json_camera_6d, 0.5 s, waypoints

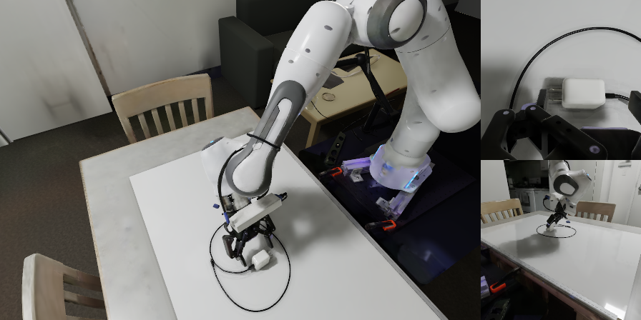R 50 270 762, 35 91 24, -82 42 -39, 88. Camera 788, 0 -67 -74
{"arm": {"position": [0.050, 0.270, 0.762], "rotation": [0.448, 0.057, -0.892, -0.821, 0.421, -0.385], "gripper": 0.088}}

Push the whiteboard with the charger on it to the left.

{"arm": {"position": [0.036, 0.222, 0.761], "rotation": [0.456, 0.100, -0.884, -0.824, 0.422, -0.377], "gripper": 0.088}}
